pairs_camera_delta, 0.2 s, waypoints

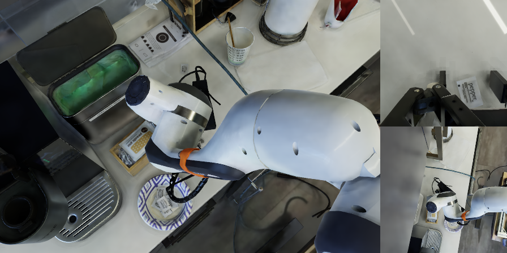R 26 18 876, 39 27 88, 15 92 -35, 58. Camera 837, -2 -36 -93

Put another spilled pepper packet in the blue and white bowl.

position x=+0 y=+1 z=-2 rotation rx=-0.3 ry=-0.3 rz=-0.2 grip=-1
